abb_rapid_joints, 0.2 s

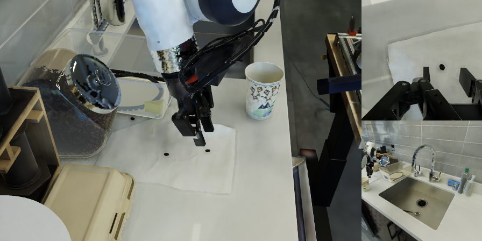R joints 25 54 23 -62 -2 103 58, 518 511 213, -32 11 -94, 30 95 1, 46. Camera 492 1124 767, 9 -76 -64, -99 -11 -1
MoveAbsJ [25.5,53.9,23.0,-61.5,-2.2,103.2,58.5], vmax, fine, tool0;
g_MoveTo 45.8;

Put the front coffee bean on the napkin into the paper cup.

MoveAbsJ [25.9,54.4,22.8,-63.7,-2.1,105.9,58.9], vmax, fine, tool0;
g_MoveTo 45.4;
